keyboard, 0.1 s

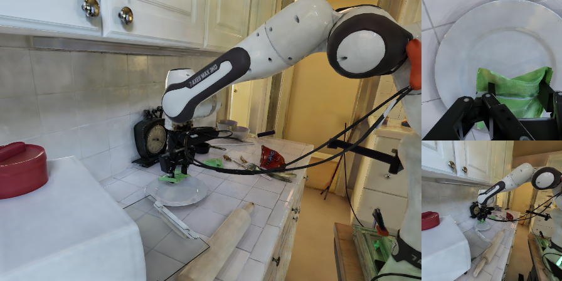R -88 385 773, 0 100 0, -65 0 -76, 51. Camera 455, 2 31 95, 100 -6 0

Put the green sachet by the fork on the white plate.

> d1 f7 s1 x17
